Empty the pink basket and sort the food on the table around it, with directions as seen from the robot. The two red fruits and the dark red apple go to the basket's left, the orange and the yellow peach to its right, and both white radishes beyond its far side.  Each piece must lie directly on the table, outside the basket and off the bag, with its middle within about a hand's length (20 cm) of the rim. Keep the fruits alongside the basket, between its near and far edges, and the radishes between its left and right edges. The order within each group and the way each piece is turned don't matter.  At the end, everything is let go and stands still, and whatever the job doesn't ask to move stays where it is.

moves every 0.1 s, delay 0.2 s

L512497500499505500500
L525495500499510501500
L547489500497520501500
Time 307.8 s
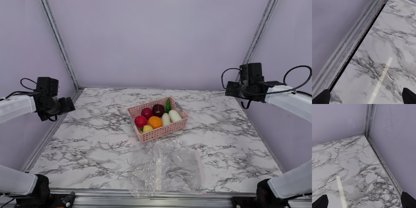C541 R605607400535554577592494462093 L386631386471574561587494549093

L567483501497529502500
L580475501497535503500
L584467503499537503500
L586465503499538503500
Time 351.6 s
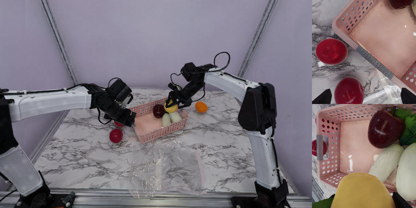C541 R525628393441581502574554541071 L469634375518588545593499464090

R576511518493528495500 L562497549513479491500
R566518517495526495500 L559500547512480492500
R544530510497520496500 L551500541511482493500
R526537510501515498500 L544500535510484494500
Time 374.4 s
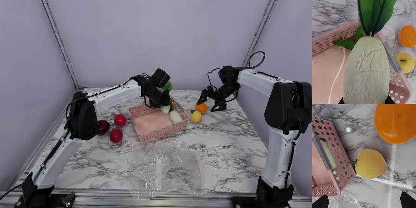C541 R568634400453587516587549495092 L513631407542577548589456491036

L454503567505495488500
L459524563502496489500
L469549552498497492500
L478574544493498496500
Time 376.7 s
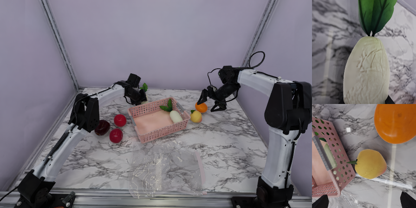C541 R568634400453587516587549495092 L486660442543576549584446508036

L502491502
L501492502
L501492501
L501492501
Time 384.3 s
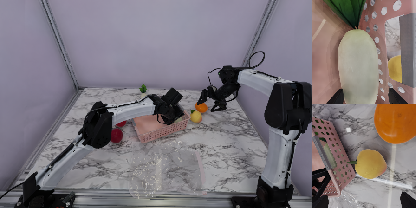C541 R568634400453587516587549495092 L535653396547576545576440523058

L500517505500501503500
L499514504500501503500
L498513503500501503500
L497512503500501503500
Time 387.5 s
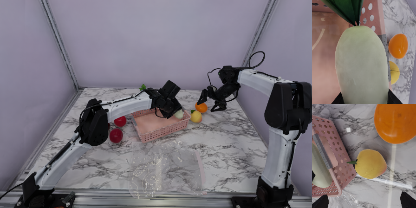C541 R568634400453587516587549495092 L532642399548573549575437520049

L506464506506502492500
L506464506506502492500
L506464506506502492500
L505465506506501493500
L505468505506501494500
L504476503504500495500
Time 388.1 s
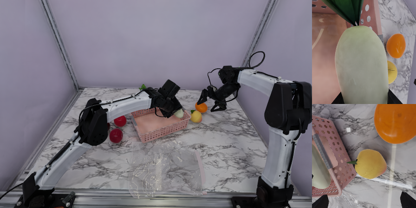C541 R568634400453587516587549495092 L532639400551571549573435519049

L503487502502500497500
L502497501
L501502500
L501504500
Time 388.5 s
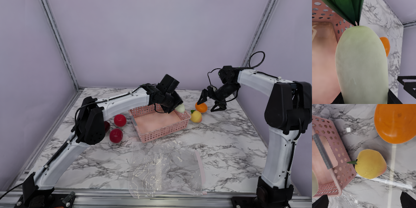C541 R568634400453587516587549495092 L533632401554566552570431516049

L500506500
L500508499
L499510499
L499511499
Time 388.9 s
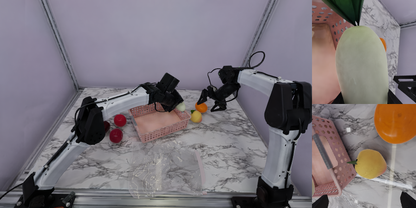C541 R568634400453587516587549495092 L534630401555565553569429515049

L499511499
L499510499
L499510499
L499510499
L499509499
L500508500
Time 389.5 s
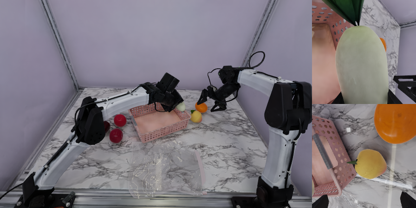C541 R568634400453587516587549495092 L533630401555565553569430515049

L500508500
L500506500
L500502500
hold
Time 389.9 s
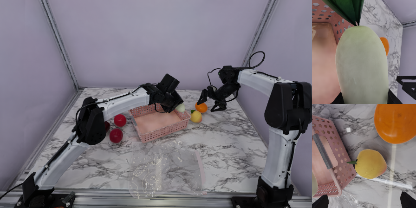C541 R568634400453587516587549495092 L533633401554567552571431516049

hold
L491493505501501500500
L482487510
L462482522502504501500
L444473533504506502500
L430465541506509502500
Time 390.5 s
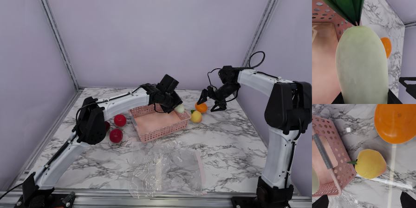C541 R568634400453587516587549495092 L531635402553568550571432517049

L426458546509511501500
L427466542509514502500
L431479537508516504500
L435492532506517505500
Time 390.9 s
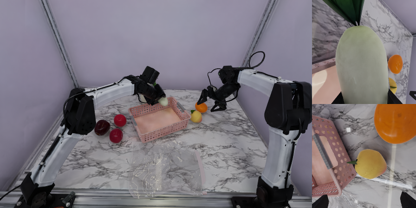C541 R568634400453587516587549495092 L505632420551570550574435516049

L436500529505517507500
L445513525502517507500
L453526523500516507500
L469547514496514507500
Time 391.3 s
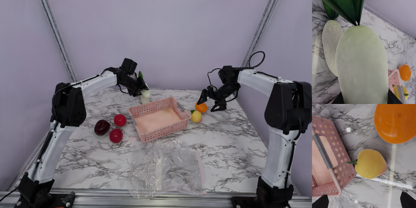C541 R568634400453587516587549495092 L482631433552570548578438507049

L479563504492512508500
L489560498491511507500
L495547498493509505500
L500528497497508502500
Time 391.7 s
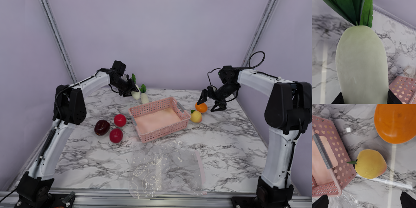C541 R568634400453587516587549495092 L471648439549577540583444506049

L502516496499506500500
L502507496501505499500
L501506497501504499500
L501503498502503499500
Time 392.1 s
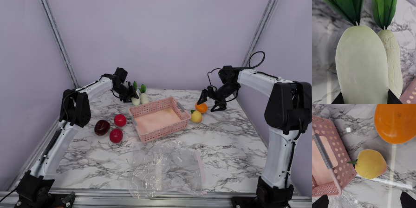C541 R568634400453587516587549495092 L471656439549579535584446505049

L502496500503503499500
L502495500503503499500
L501494499502503500500
L500494499502503500500
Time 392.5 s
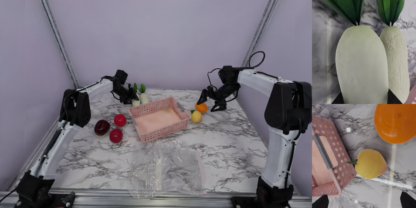C541 R568634400453587516587549495092 L471658438550579535584445505049

L501494499502503500500
L500495499502503500500
L500495499
L500495499
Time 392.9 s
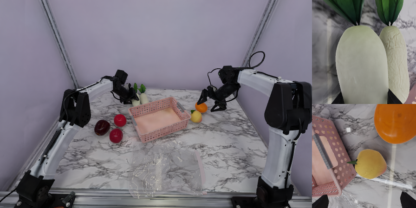C541 R568634400453587516587549495092 L471658438550579535584446503049

L500495499
L500495499
L500496499
L500496499
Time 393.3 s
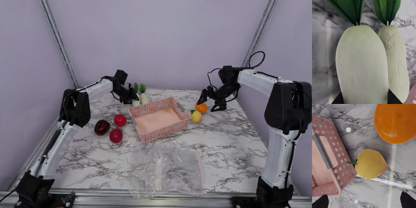C541 R568634400453587516587549495092 L471658438551579535584446501049

L500496499
L500496499
L500497500
L500497500
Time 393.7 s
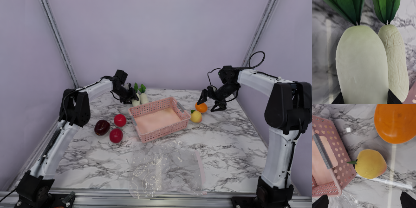C541 R568634400453587516587549495092 L471658438551579534584446501049

L500498500
L500498500
L500498500
hold
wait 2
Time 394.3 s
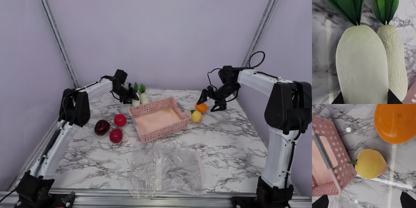C541 R568634400453587516587549495092 L471657438551579535584445501049

hold
L500499500500499500523
L500499500500499500523
L500499500500499500517
hold
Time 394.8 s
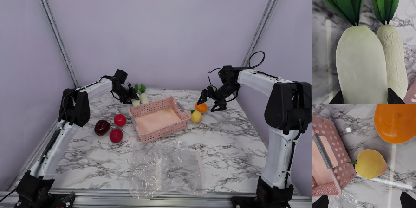C541 R568634400453587516587549495092 L471657438551579535584446501062

L500503500
L500504500
L500504501
L500503501
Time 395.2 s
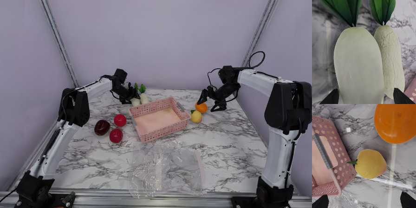C541 R568634400453587516587549495092 L471656438551579535584445501071

L494493497
L488483494
L481467489500500500508
L476448490502500499508
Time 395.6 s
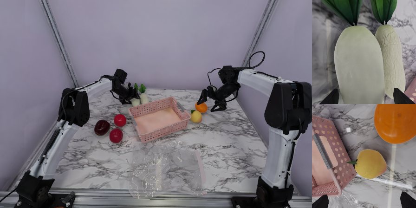C541 R568634400453587516587549495092 L471657437551579534584446502071

L478443490502501499514
L482448488501502499510
L490468487499503500511
L496481489498504500505
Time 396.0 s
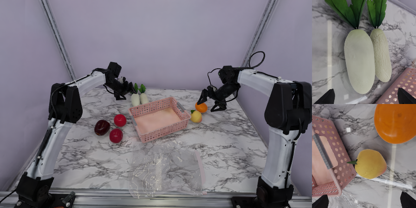C541 R568634400453587516587549495092 L463641435550578538583445504087

L500488492499504500500
L501488496501504500500
L501490498502503500500
L501489499502503499500
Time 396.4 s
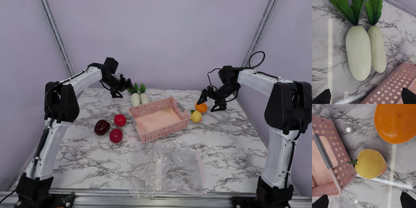C541 R568634400453587516587549495092 L462638432550580535584446505091

L501489500502503499500
L501489500502503499500
L501489501503503499500
L501493501502502499500
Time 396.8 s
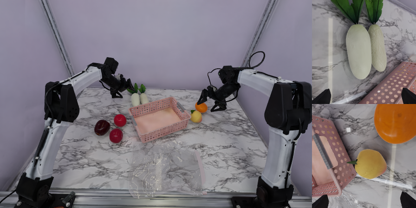C541 R568634400453587516587549495092 L462638432550580534584446505091

L500498500
hold
hold
hold
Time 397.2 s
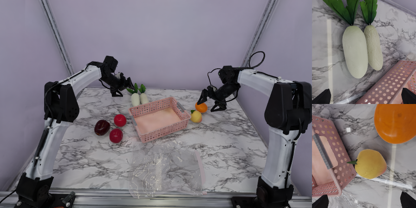C541 R568634400453587516587549495092 L463636432551579534583445502091

hold
hold
hold
hold
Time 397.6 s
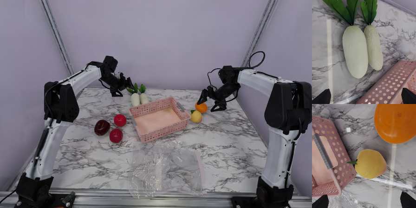C541 R568634400453587516587549495092 L462636432551579534583445502091

hold
hold
hold
hold
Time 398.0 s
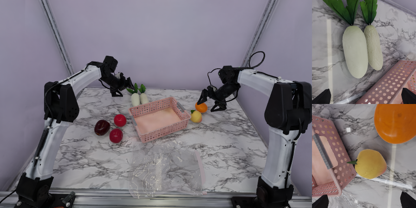C541 R568634400453587516587549495092 L462636432551579534583445502091

hold
hold
hold
hold
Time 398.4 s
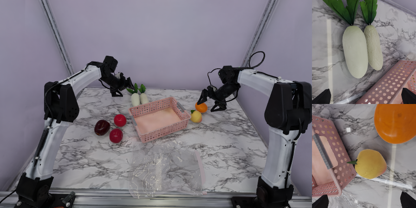C541 R568634400453587516587549495092 L462636432551579534583445502091

done
